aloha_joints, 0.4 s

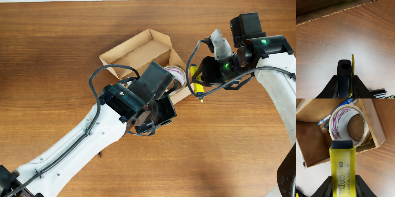R joints 7 101 83 -59 -30 3, 364 -123 176, 14 52 -84, 12 -85 -51, 23. L joints -42 92 74 -49 12 -63, 261 -24 174, 14 -41 -90, 31 -85 43, 15. Camera 30 33 916, 36 -2 -93, -3 -100 1
[-0.729, 1.605, 1.296, -0.861, 0.206, -1.094, 0.16, 0.126, 1.767, 1.456, -1.031, -0.518, 0.060, 0.25]

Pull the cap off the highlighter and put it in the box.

[-0.663, 1.904, 1.711, -1.147, -0.031, -1.255, 0.00, 0.124, 1.867, 1.620, -1.137, -0.336, -0.165, 0.00]
